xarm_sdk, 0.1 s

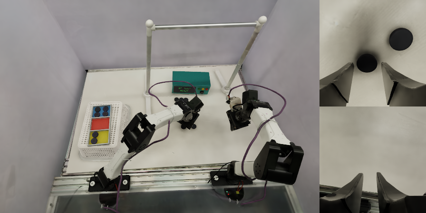R 234 -351 101, 23 6 -97, 26 -97 0, 22. L 299 -106 28, 28 -23 -93, -64 -77 0, 40. Camera -112 48 926, 52 -1 -86, -4 -100 -1
right.set_servo_cartesian([233.8, -351.0, 100.9, 179.9, -14.0, 15.2])
right.set_gripper_position(214)
left.set_servo_cartesian([299.4, -106.2, 27.7, 179.7, -21.2, -39.4])
left.set_gripper_position(395)

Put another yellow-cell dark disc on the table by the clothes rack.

right.set_servo_cartesian([233.5, -351.0, 100.8, 179.9, -13.9, 15.1])
right.set_gripper_position(203)
left.set_servo_cartesian([291.1, -61.7, 77.7, 179.9, -20.7, -35.5])
left.set_gripper_position(391)
